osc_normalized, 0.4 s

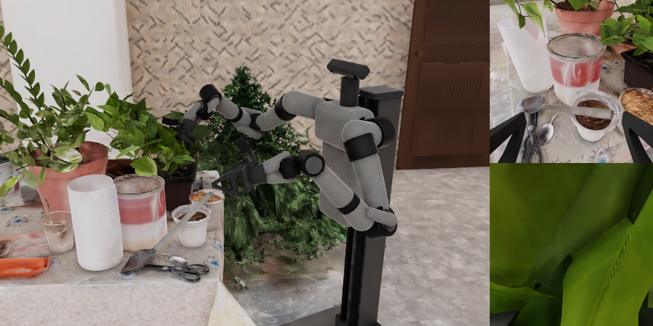R 544 -296 197, 59 25 -77, 43 -90 4, 42. L 536 102 248, 65 -71 -26, -74 -67 0, 89. Base. Camera 1064 1274 764, -43 -84 -34, -89 45 0

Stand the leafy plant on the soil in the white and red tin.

[0.041, 0.046, -0.008, -0.046, 0.046, -0.053, 0.06, 0.000, 0.000, 0.000, 0.000, 0.000, 0.000, -0.98, 0.000, 0.000, 0.000]
